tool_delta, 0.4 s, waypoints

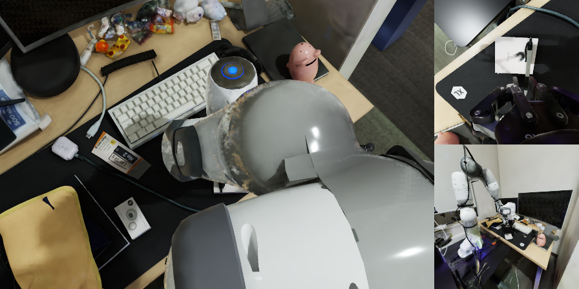R 25 868 313, -1 100 -3, -100 -1 -7, 28. Camera 936, 0 93 36, 100 0 0

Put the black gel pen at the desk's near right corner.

R510521505501497506501
